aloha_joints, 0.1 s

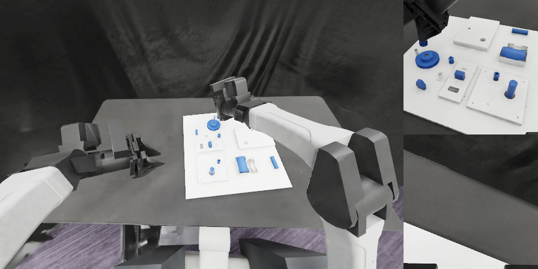R joints 19 133 106 -11 -2 -4, 574 -46 58, 72 30 -62, 40 -92 2, 12. L joints 11 89 61 -35 61 61, 344 182 130, 37 -82 -43, -91 -41 0, 35. Camera 157 37 547, 54 1 -84, -4 -100 -4
[0.184, 1.554, 1.061, -0.615, 1.070, 1.058, 0.47, 0.333, 2.319, 1.849, -0.198, -0.043, -0.068, 0.17]

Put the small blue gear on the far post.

[0.184, 1.554, 1.061, -0.615, 1.070, 1.058, 0.47, 0.342, 2.341, 1.871, -0.131, -0.081, -0.071, 0.00]
